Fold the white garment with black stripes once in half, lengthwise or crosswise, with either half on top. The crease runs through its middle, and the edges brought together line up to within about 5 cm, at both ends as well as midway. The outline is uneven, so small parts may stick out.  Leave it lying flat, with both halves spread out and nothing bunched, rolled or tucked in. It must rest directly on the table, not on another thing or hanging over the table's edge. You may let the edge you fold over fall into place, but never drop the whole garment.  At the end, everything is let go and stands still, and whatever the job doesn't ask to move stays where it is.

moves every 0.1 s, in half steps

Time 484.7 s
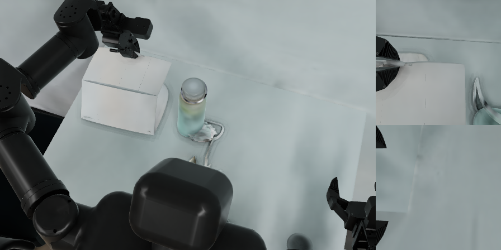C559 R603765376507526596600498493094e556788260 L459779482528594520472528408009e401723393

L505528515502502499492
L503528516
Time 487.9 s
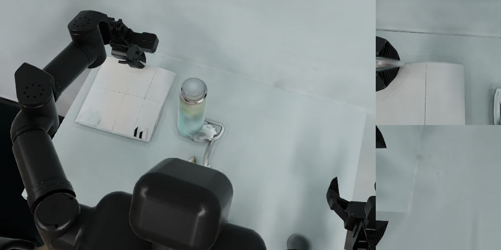C559 R603765376507526596600498493094e556788260 L462802491529593521471529409009e413731398

hold
hold
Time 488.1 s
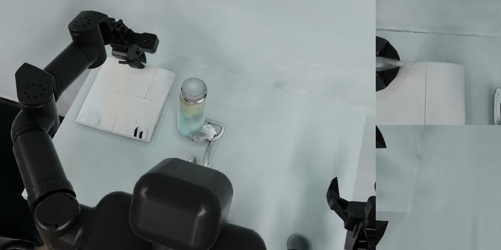C559 R603765376507526596600498493094e556788260 L462802491529593521471529409009e414731398

hold
hold
L500500500502500499522
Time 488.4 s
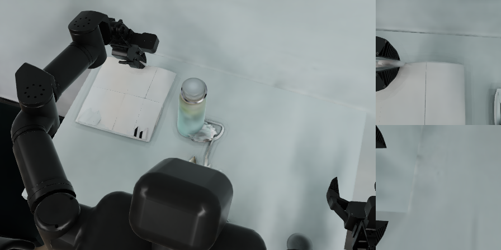C559 R603765376507526596600498493094e556788260 L462802491529593521471530409009e414731398

L500500500502500499522
L496500499500500500518
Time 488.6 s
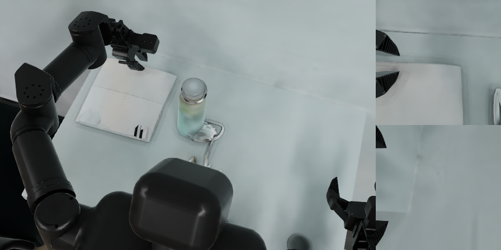C559 R603765376507526596600498493094e556788260 L462802491529593522471530409025e413731398

L496500501500500500507
hold
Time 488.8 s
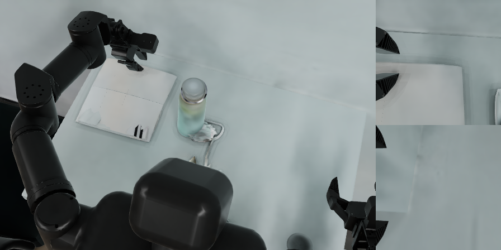C559 R603765376507526596600498493094e556788260 L462802491529593522471530409029e413731398

hold
hold
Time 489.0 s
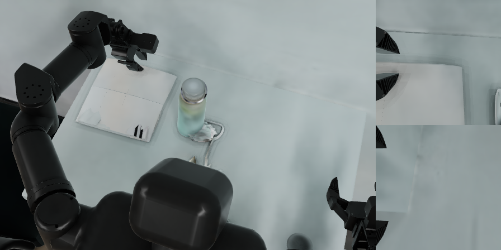C559 R603765376507526596600498493094e556788260 L462802491529593522471530409029e413731398

hold
L499478496500500500521
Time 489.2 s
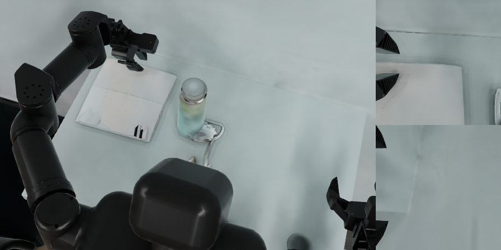C559 R603765376507526596600498493094e556788260 L462802490529593521471530409032e413731398

L498456492500500500521
L495422485502500499515
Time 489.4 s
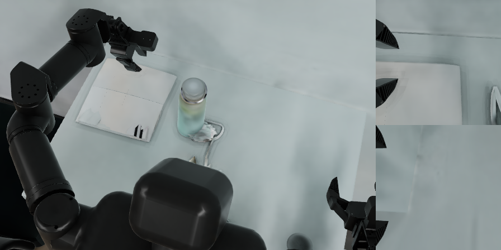C559 R603765376507526596600498493094e556788260 L461797489529593521471529409046e410729397

L493402475502500499506
L489394464502500499540
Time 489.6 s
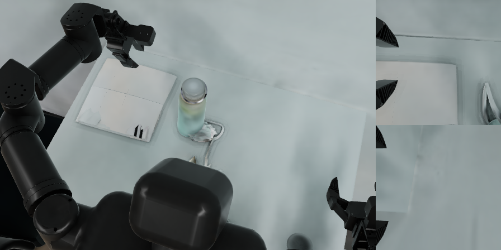C559 R603765376507526596600498493094e556788260 L460787486528594521471529409053e405725395

L488400453502500499540
L488406445502502499536
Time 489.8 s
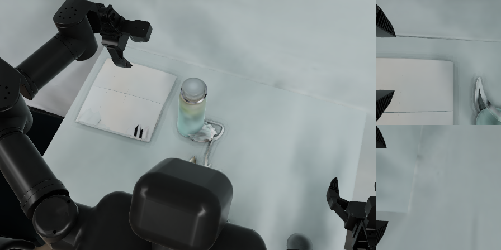C559 R603765376507526596600498493094e556788260 L458778480528594521471529409082e399721392

L487408441501502498518e445454462
L486418448501500498508e454458466
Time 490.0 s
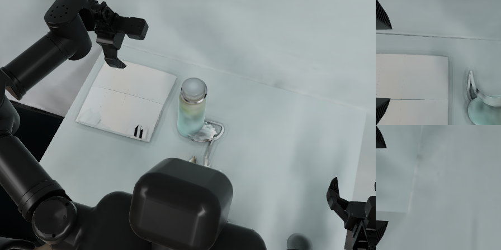C559 R603765376507526596600498493094e556788260 L457769474529593521471530409094e394717388

L483430457
L494462475
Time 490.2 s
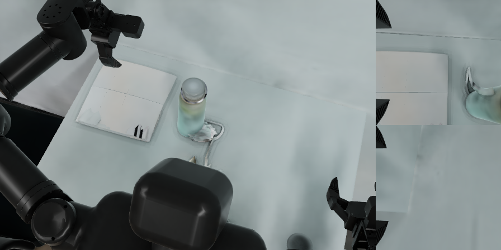C559 R603765376507526596600498493094e556788260 L455764471529593521471530409095e391715386

L500486494
hold
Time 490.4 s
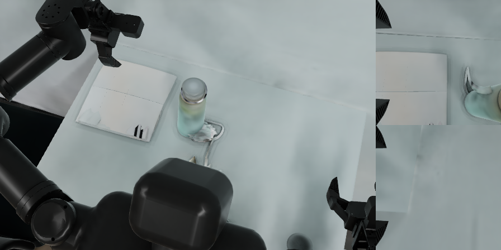C559 R603765376507526596600498493094e556788260 L455763470529593522471530409095e390714385

hold
hold
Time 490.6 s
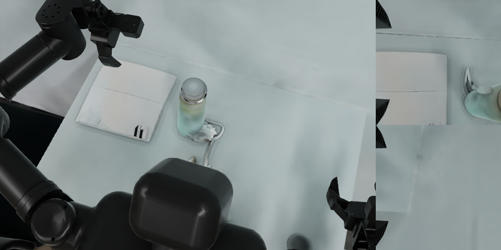C559 R603765376507526596600498493094e556788260 L455763470529593522471530409095e390714385

hold
hold
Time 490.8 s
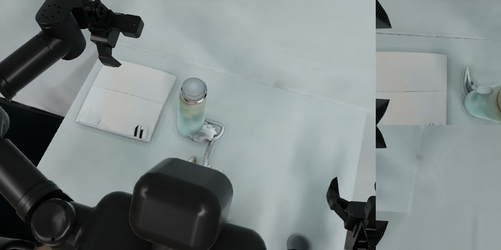C559 R603765376507526596600498493094e556788260 L455762470529593522471530409095e390714385

hold
hold
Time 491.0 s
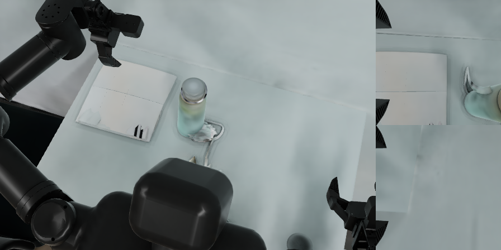C559 R603765376507526596600498493094e556788260 L455762470529593522471530409095e390714385

hold
hold
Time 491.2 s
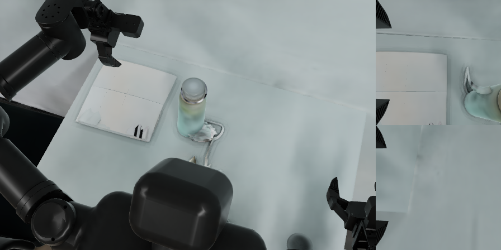C559 R603765376507526596600498493094e556788260 L455762470529593522471530409095e390714385

hold
hold
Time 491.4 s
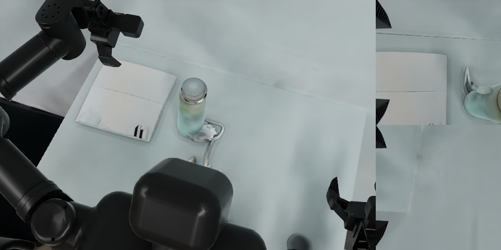C559 R603765376507526596600498493094e556788260 L455762470529593522471530409095e390714385

done
